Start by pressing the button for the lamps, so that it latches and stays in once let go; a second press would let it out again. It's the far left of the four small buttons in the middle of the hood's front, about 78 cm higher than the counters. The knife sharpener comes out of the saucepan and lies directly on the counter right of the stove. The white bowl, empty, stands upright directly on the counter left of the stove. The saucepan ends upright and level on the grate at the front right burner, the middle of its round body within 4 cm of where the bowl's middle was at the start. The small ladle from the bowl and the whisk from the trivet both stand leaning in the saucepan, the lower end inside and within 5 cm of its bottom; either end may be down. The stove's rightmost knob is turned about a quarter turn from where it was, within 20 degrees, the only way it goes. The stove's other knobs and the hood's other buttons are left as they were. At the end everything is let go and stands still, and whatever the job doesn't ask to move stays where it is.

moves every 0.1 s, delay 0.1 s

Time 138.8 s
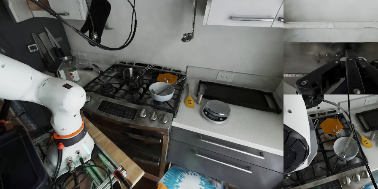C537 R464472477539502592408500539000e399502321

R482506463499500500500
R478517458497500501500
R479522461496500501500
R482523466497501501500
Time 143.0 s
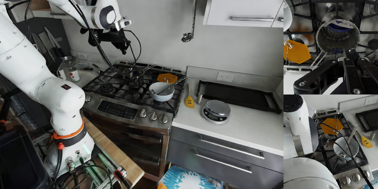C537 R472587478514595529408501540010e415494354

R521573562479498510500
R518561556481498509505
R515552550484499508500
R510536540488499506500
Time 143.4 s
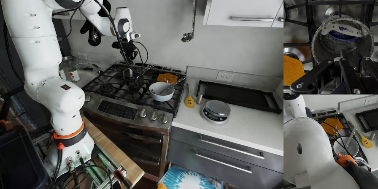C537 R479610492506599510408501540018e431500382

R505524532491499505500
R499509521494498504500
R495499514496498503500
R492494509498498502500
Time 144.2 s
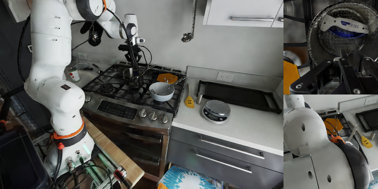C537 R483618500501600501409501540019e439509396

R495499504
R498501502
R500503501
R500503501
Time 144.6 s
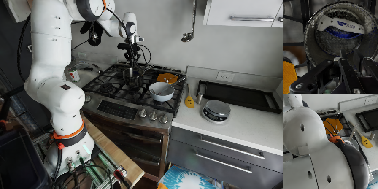C537 R481617501500600500408500539019e439509396

hold
hold
hold
hold
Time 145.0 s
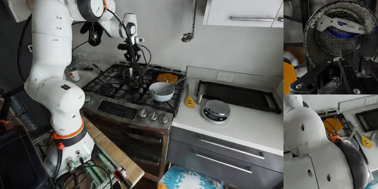C537 R481618501500600500408500540019e439509397

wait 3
R500505499501489499500
R501511498501478497500
R502520498502463495500
R502529496502452493500
R501535494502445493500
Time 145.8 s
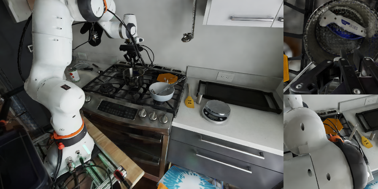C537 R482620502502600501401502516019e440510397

R501537492502442493500
R502537492503442493500
R503536492503442492500
R502538492503448493500
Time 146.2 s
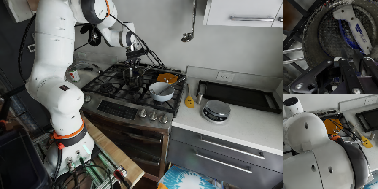C537 R482630501506600505410508457019e442511398

R500541493503455494500
R501540498502470496500
R503539504501483496500
R503534505501492497500
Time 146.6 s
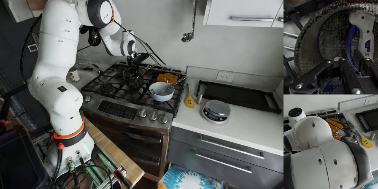C537 R483640501508599510435513425019e446514399

R503530506501497498500
R504523506
R505517506
R504510506
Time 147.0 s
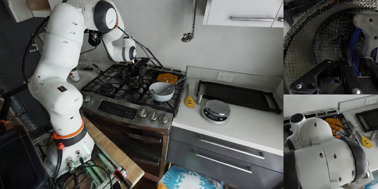C537 R484651501508599510440513421019e449519403

R502505505
R500501501
R498499498501500500500
R498499497
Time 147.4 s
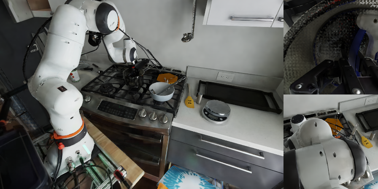C537 R484653502508599510440513421019e450520404

R498499497
R498499497501500500481
R498499497501500500481
R498499497501500500482
R498499497
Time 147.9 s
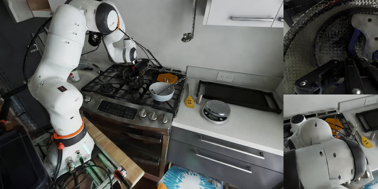C537 R484653502508599510440513421003e450520404

R498499497
R498499497
R498499497
R498499496
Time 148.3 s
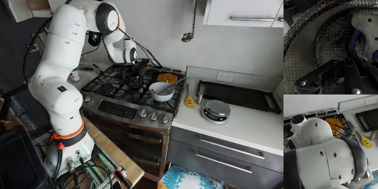C537 R484653502508599511440514421003e450520404

R498499496
R499499497
R500499498
hold
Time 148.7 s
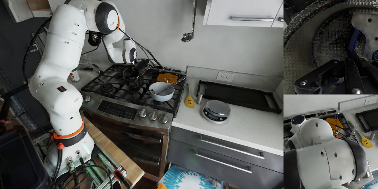C537 R484653501508599511440514421003e450520403

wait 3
R501487501
R501476502500500501497
R501462503
R501453503
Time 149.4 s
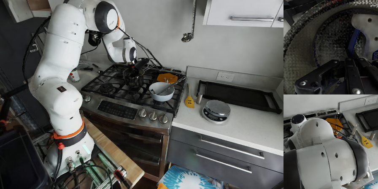C537 R484650501508599511440514421003e450518402

R500449504
R499448505
R497442506500500503497
R497435507500500504497
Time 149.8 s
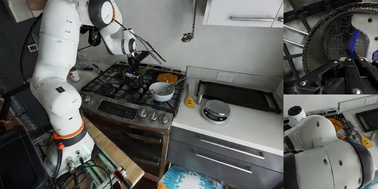C537 R485636501511599511439515422003e447512396

R511433494500503504497
R525433480501505503497
R544459463502507502497
R557484451502508502497
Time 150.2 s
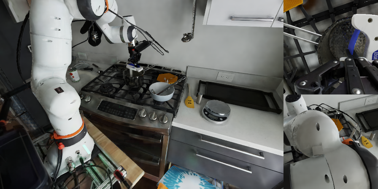C537 R491617498513599510436516425003e443506389

R562507440502509503497
R564519437502509503497
R565520438504509503497
R564517440504509502497
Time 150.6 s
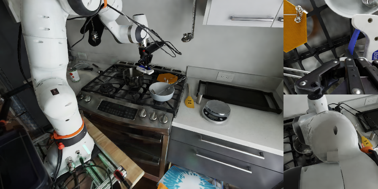C537 R511617478515599508428516432003e444503382

R564513442505509502497
R564511443505509501497
R565511444505509501497
R567513445505510501497
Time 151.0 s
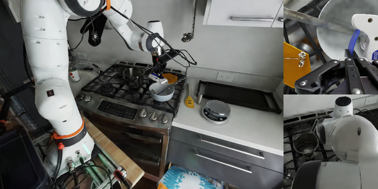C537 R532622456516598507421517441003e448503377

R569516446505510501497
R571519448505509501497
R574522449505509501497
R578523451505509500497
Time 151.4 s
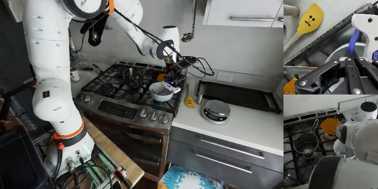C537 R551625434518598506415519451003e454504373

R579531455505510500497
R579540457505510499497
R566558471505510499497
R554572483505509499497
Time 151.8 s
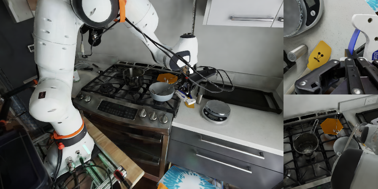C537 R570633414520598504410520462003e464510371

R538575497504507500497
R528571506504506500497
R521555510503505500497
R519541511503504499497
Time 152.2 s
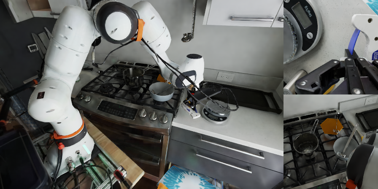C537 R578653409520598505407521468003e476521372

R517526510502502499497
R516517509
R515513508
R514512508
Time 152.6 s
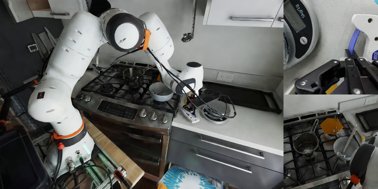C537 R579661409520598506407521470003e481527373

R513511508
R513510507
R513508507
R513507507
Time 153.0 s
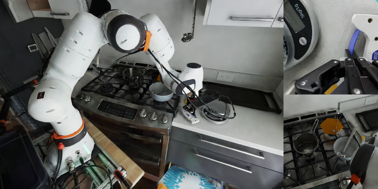C537 R579663409520598506407521470003e481528373

R513507507
R512507507
R511507507
R508505506
